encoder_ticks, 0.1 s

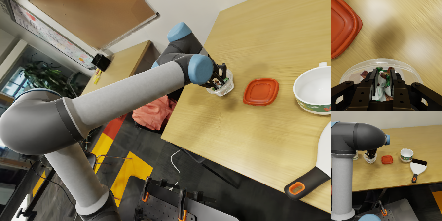R joints -206 -51 87 -121 -95 127, 647 -193 66, -11 -5 -99, -46 89 1, 18. Camera 241 -516 585, 36 71 -60, 27 -70 -67
-297,1465,3032,674,963,3493,18

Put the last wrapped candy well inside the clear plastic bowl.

-302,1454,3049,666,963,3488,18
